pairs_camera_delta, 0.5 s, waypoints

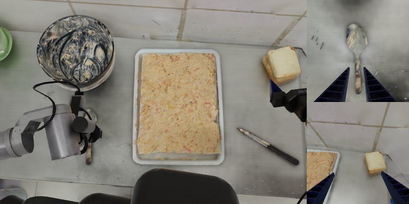R 372 -61 812, -13 -63 76, 99 -12 6, 103. L -213 105 962, 0 9 100, 100 0 0, 32. Camera 1001, 0 -24 -97

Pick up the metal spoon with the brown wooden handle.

L: position x=+2 y=+7 z=+29 rotation rx=+0.0 ry=-0.2 rz=+0.0 grip=-1
